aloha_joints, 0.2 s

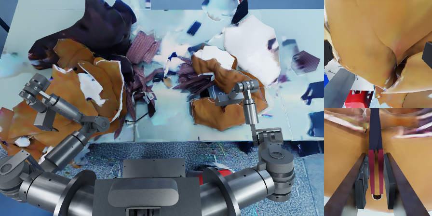R joints 128 -51 -99 -73 30 112 3, 508 -503 82, -1 0 -100, 13 -99 0, 14. L joints 25 102 -118 -109 87 144 -18, 343 526 310, -8 0 -100, 99 -7 -8, 96. Camera 9 -36 1399, 35 -2 -94, -2 -100 1
[0.443, 1.774, -2.063, -1.908, 1.520, 2.517, -0.320, 1.00, 2.242, -0.892, -1.721, -1.282, 0.532, 1.953, 0.059, 0.15]

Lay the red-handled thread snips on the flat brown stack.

[0.443, 1.774, -2.063, -1.908, 1.520, 2.517, -0.320, 1.00, 2.239, -0.893, -1.723, -1.277, 0.531, 1.946, 0.058, 0.00]
